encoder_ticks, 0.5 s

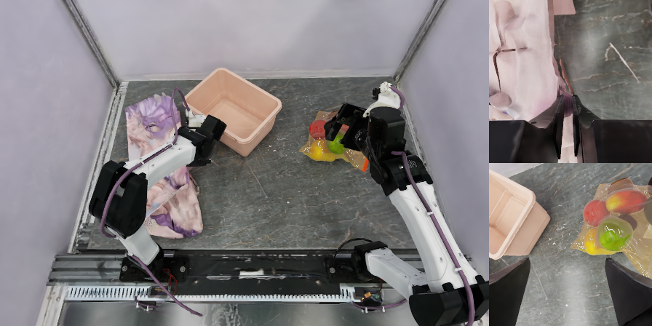R joints 12 57 61 -30 5 26, 315 -233 284, 89 11 -44, -6 -93 -36, 85. L joints -29 97 67 -42 -34 -32, 334 210 86, 50 36 -79, 21 -93 -29, 9. Camera -162 7 960, 48 3 -87, 1 -100 -3
2183,2698,2743,1706,2109,2346,85,1713,3153,2815,1565,1659,1682,9

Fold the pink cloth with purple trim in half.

2183,2698,2743,1706,2109,2346,85,1707,3128,2835,1564,1656,1679,29
